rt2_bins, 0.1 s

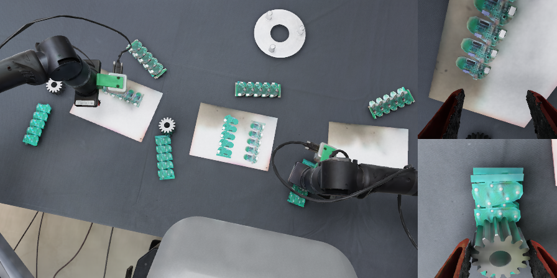R 279 -176 36, 0 0 -100, -25 -97 0, 42. L 413 370 49, 2 0 -100, -99 -15 -2, 52. Camera 213 51 919, 15 3 -99, 17 -98 0

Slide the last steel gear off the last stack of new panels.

0 128 128 128 128 128 128 165 117 143 128 128 128 160 93
